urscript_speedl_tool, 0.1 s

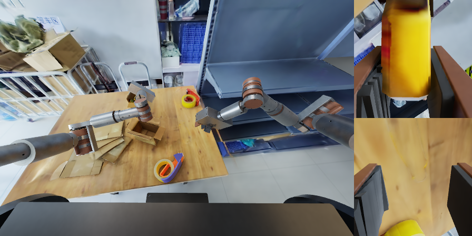R 121 504 354, -45 85 27, -88 -47 1, 35. L -227 460 626, -23 38 90, -80 -59 5, 18. Base. Head 0 52. Camera 652, 0 78 63, 100 0 0

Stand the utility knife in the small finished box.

speedl(in_tool([0.000, 0.000, 0.000, 0.00, 0.00, 0.00]), a=5) # right
rq_move(139) # right
speedl(in_tool([0.000, 0.000, 0.000, 0.00, 0.00, 0.00]), a=5) # left
rq_move(239) # left
set_base([0.000, 0.000, 0.00])
set_head([0.00, 0.00])
